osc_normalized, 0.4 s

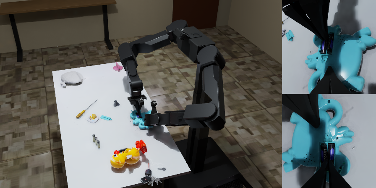R 374 73 49, 1 29 -96, 100 -4 0, 4. L 356 148 38, 27 -79 -55, -94 -10 -32, 0. Camera 857 1492 1202, -27 -78 -56, -94 33 0

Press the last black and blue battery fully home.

[-0.010, 0.000, -0.038, -0.002, -0.002, 0.006, 0.93, 0.002, 0.003, 0.000, -0.005, 0.004, 0.000, 1.00]
